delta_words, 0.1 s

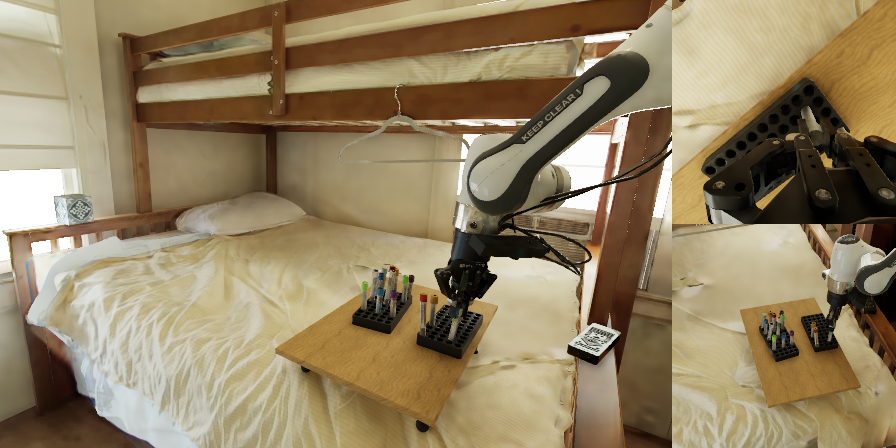R 256 322 674, -9 100 -1, -95 -9 -28, 16. Camera 617, 1 22 98, 100 -3 0

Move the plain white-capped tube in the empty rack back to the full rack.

R right 2 up 60 near 4 tipaway 0 close 16
